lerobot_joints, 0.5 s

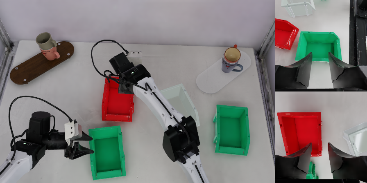R joints 36 140 138 -63 20 32, 466 -13 121, 55 -2 -84, -2 -100 1, 42. L joints -12 64 31 -8 60 36, 225 123 138, 19 -93 -32, -98 -21 2, 41. Camera -179 -64 1196, 51 2 -86, 5 -100 0
{"right_j1.pos": 36.2, "right_j2.pos": 139.8, "right_j3.pos": 138.5, "right_j4.pos": -62.8, "right_j5.pos": 20.1, "right_j6.pos": 32.2, "right_grip.pos": 50, "left_j1.pos": -11.9, "left_j2.pos": 64.4, "left_j3.pos": 30.9, "left_j4.pos": -8.3, "left_j5.pos": 60.3, "left_j6.pos": 36.1, "left_grip.pos": 49}

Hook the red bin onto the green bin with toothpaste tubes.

{"right_j1.pos": 35.8, "right_j2.pos": 139.6, "right_j3.pos": 129.5, "right_j4.pos": -52.7, "right_j5.pos": 19.5, "right_j6.pos": 31.5, "right_grip.pos": 50, "left_j1.pos": -11.9, "left_j2.pos": 64.4, "left_j3.pos": 30.8, "left_j4.pos": -8.3, "left_j5.pos": 60.3, "left_j6.pos": 36.1, "left_grip.pos": 50}
